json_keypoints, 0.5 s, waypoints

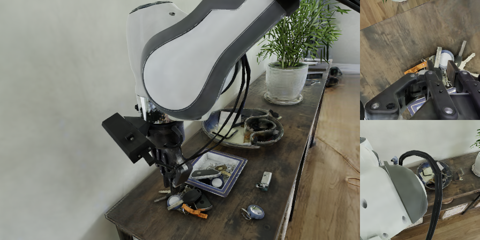R 649 141 86, 0 1 -100, 93 -37 0, 24. Camera 400 420 427, 54 -71 -45, -82 -57 -8
{"arm": {"points": [648.9, 139.3, 206.5, 628.5, 149.2, 86.6, 669.4, 132.9, 86.4]}}

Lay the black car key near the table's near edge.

{"arm": {"points": [655.7, 144.7, 195.7, 635.5, 152.8, 75.6, 676.4, 135.9, 75.8]}}
